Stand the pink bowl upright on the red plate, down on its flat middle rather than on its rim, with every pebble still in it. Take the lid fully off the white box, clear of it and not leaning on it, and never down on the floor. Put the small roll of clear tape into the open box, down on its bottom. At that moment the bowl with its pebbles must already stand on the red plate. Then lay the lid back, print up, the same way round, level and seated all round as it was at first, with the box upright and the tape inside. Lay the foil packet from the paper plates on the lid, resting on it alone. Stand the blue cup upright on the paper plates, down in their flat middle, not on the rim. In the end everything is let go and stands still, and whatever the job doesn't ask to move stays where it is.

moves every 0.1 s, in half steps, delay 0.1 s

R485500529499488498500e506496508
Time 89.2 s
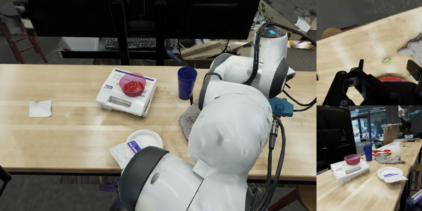C550 R591672375521597492408523533088e514588279

R432498605496456495500e520490535
R341502707496412491500e536482573
R357500688497422492500e534482570
R256512737495392494500e535480604
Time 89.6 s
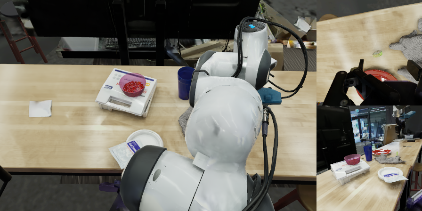C550 R579672389526596497404526511088e516587282

R325512667496420498500e525486585
R204524696494388499500e519488614
R278518638496416501500e513494589
R151532639495386504500e500498611
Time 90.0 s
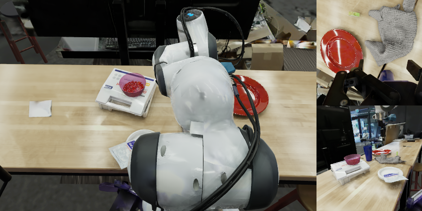C550 R544675416529595508411530465088e519585293

R244522593496418505500e497500585
R154532568494396509500e484506598
R258522542496426508500e488506573
R220524516496418511500e480510576
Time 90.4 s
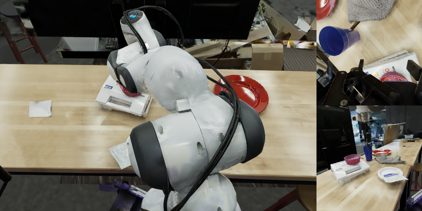C550 R498679428521596519438528427088e518585304

R267518502496434511500e482510562
R337510501497452510500e487508548
R412504507498474507500
R469498516499488506500
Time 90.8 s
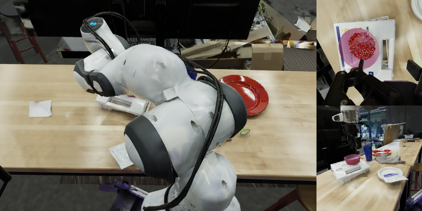C550 R465683426512597522462525411088e515586312

R492494519501494504500
R495494516
R495494514
R496494511
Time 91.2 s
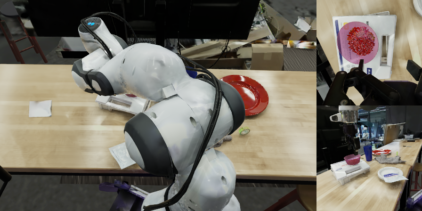C550 R463683427510597523465525410088e515586313

R496496508
R497498502
hold
hold
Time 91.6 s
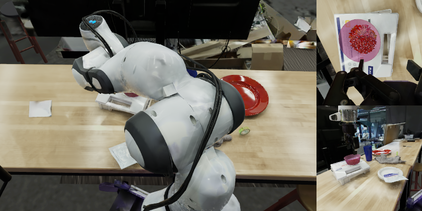C550 R463682429509597523465525409088e515586314

hold
hold
R526516498500500500460
R552530498500500500460
R553538500500500500460
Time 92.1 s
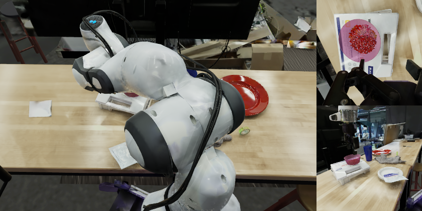C550 R464683429508597523466524409080e515586314

R546538498500500500460
R529544498500500500469
R517550499500500500479
R512562503500500497489
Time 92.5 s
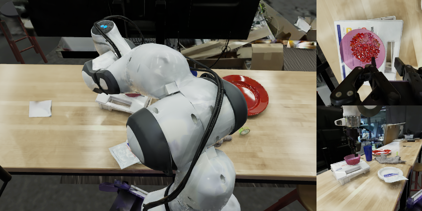C550 R469688430508597522465524409040e516587315

R513572510
R513558510
R512542506
R510522503
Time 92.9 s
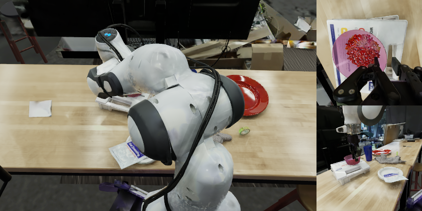C550 R470697431507597521467522408034e516588320

R510508500505504496500
R509502498505504496466
R510502497505504496466
R510502497505504496468
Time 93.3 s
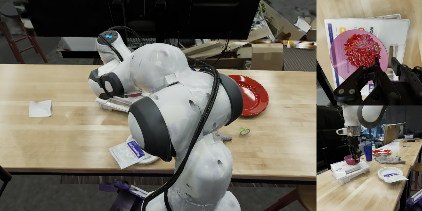C550 R470699432507598521467522408026e516588321

R510502497505504496479
R509502496503504498489
R508504494502502499495
R507506492
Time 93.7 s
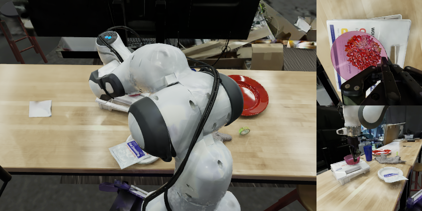C550 R470698432508597523466524409004e516588321

R507506492
R505492494
R504478492
R501444494
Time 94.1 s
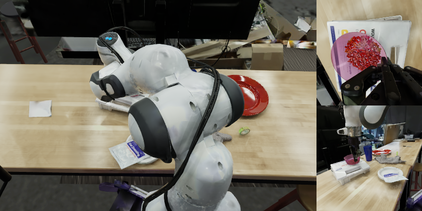C550 R471698432508597523466525409003e516588320

R501412494
R499412496
R495422496
R493446498
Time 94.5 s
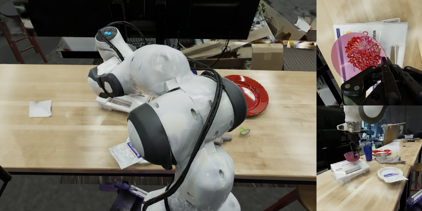C550 R472692432509597524464526410003e516587317

R490468497494496499497
R489478499493496500497
R489480499494496502497
R487478500494496502497
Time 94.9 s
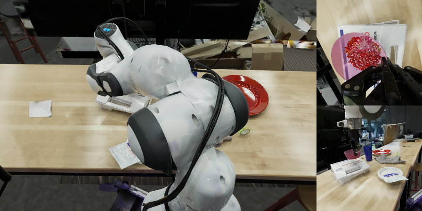C550 R473689431510596525464526411003e516586314

R486478501494496502497
R488480501496496501497
R490486503
R493494500
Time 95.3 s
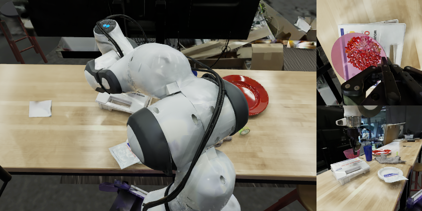C550 R472687431509597523465525410003e516586314

R496500501
R497504500
R498506501
R498504501
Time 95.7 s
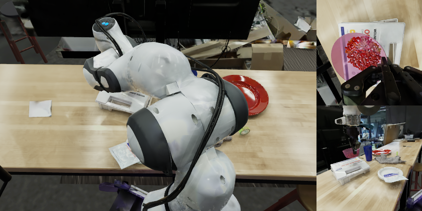C550 R471686431509597522466524409003e516586314

R500504500
R501504502
hold
hold
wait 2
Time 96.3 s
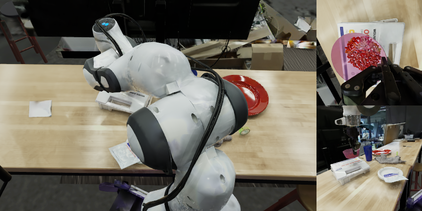C550 R471686431509597522466524409003e516586314

hold
R531468504
R564436504
R596412504
R620396502
R619412494
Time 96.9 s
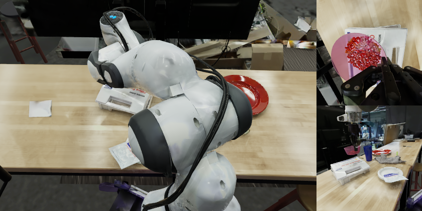C550 R479680433508597522465523409003e517586312

R613436489
R604458488
R601476488
R603488487497498500497
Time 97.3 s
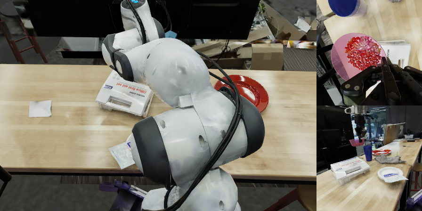C550 R495669435508597523465524410003e519585306

R605494485
R603498484
R603500484
R601502483
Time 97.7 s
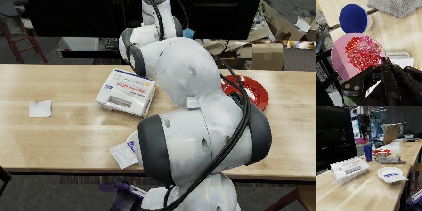C550 R510669436508597521465523409003e521585304

R600504486
R600506486
R600506489
R600506492
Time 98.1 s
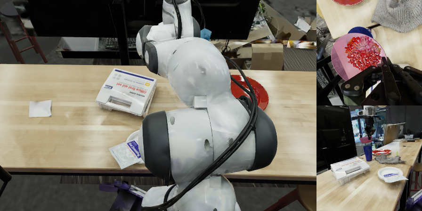C550 R525669435509598520465521409003e522585304

R598508496
R596508497504500502497
R596514500
R596518504
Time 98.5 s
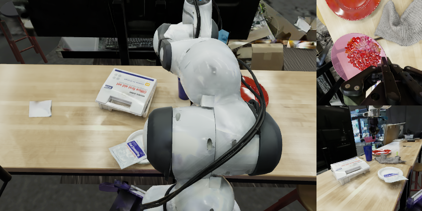C550 R540670434509598519465521409003e524585304

R597522509
R596526510
R595528513
R594530514
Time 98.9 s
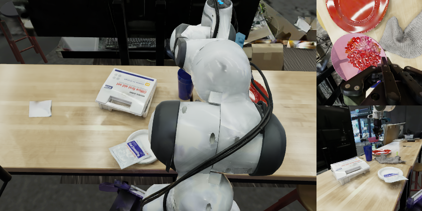C550 R555673434508598519465521409003e526585306

R593534517
R592538518503498500497
R593540519
R590548519
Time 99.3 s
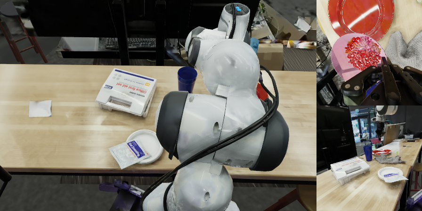C550 R568678434508598519465520409003e529586311

R589554520
R585558518
R582564518
R579566518
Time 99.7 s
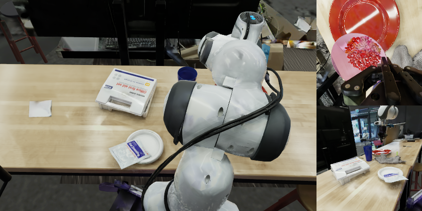C550 R581686434507598519465520408003e532587317

R572562518
R556548517
R548540516
R542532516
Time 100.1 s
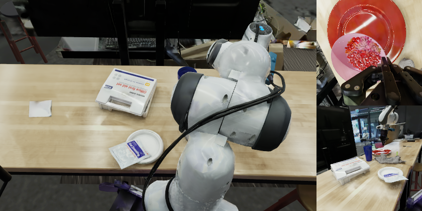C550 R590695435507598518465520408003e535589324

R541528514502500499497
R537524512
R534522512
R527516512
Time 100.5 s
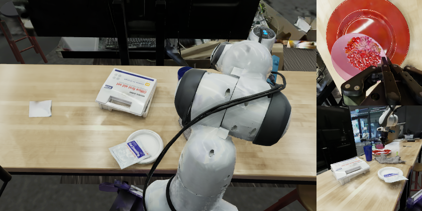C550 R594699436507598517465519408003e537591327

R524514512
R523512510
R523512510
R524514509
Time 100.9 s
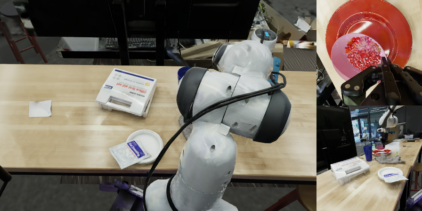C550 R596701436507598517465518408003e538592329

R522512509
R519508508
R514504509
R512500509
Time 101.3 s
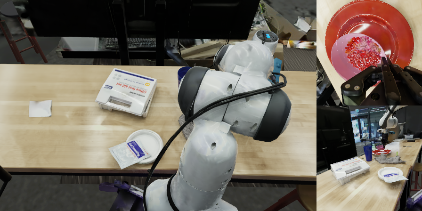C550 R598703436507598517465518408003e539592330

R510500507
R509500506
R507502502
hold
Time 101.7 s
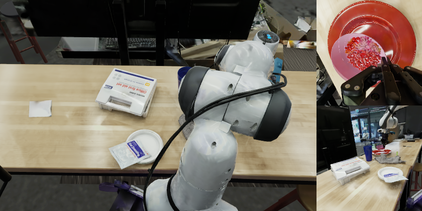C550 R599703437508598519465520408003e539592331

hold
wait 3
R494528495
R488556491
R488570491
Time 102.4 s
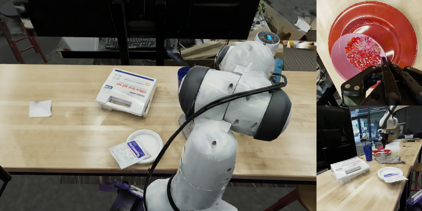C550 R600704437508598519465521409003e540593332

R488574491
R490554493
R491534494
R491516494
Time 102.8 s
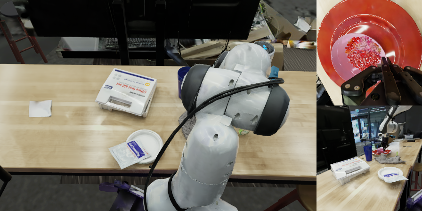C550 R599714437508598519465520409003e541595335

R491506494
R491502492501500502526
R491502492501500502526
R490494490501500502525
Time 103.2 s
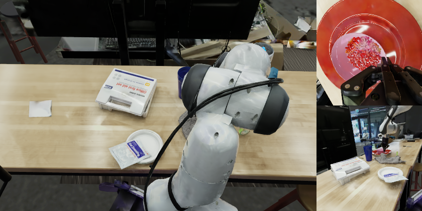C550 R599715437508598519465521409009e541595336

R490486487500498500515
R488464484500498500505
R486440478
R484418472
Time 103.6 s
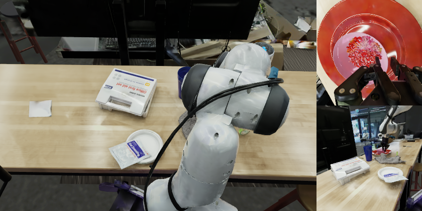C550 R599713438508598520465522409029e541595335

R481404462
R482426461
R484454462494500502500
R488482464493500500500
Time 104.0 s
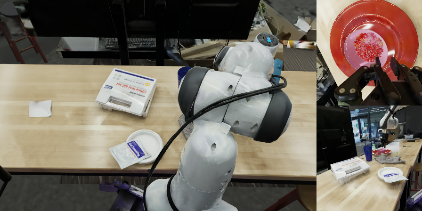C550 R598702437508597523466524409028e539592330

R488498469493500500500
R490502470493500500500
R492500473493500500500
R493496478494502499500
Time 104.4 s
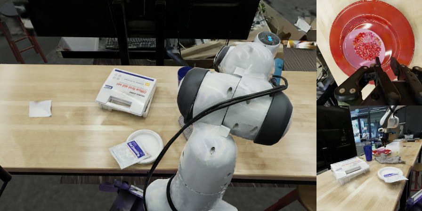C550 R598701436507597522466523409028e538591328

R495494484
R496494491
R496496495
hold
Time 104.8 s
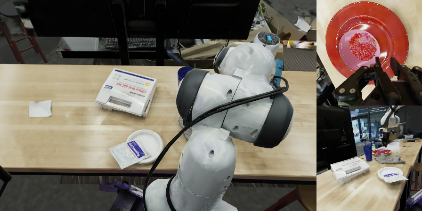C550 R597701433508598520466521408028e538590326

hold
R499502506
R501502504
R501502504
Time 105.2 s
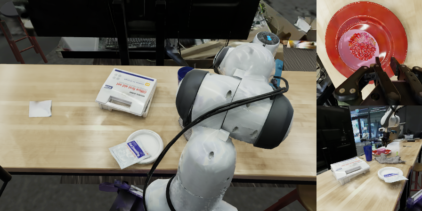C550 R597700433508598519465521409028e538590326

R502502503
R502502503
R502502503
R502502503
R474492502
R447480500
R422470497
R403466489
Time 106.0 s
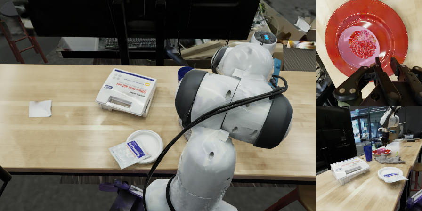C550 R594700434508598519465521409028e537590325

R395466482
R395470478
R395476475
R395482475
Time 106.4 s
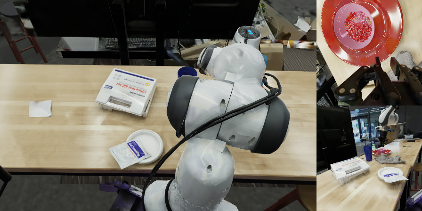C550 R579696434508598519465521409028e533588320

R398488475
R398490475
R398492475
R397494478
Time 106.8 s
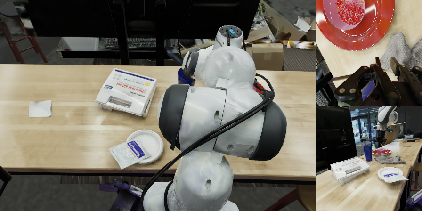C550 R564695432508598519465521409028e529586314

R397494478
R399496479
R401496480
R401496480
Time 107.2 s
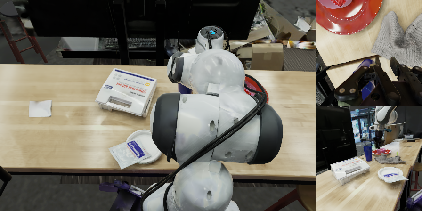C550 R549695431508598519465521409028e526585310

R403496481
R403496481
R403496481
R403496481
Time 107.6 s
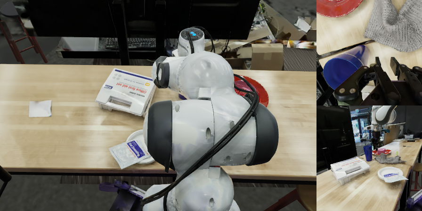C550 R534695429508598519465521409028e524585308

R403498481
R404498483
R404498483
R404496483
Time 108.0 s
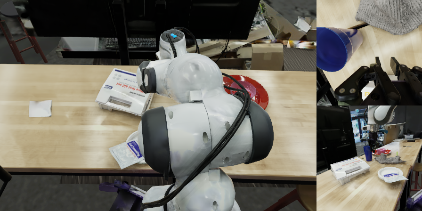C550 R519696428508598520465521409028e521585307

R404496483
R405496485
R406496486
R405496487
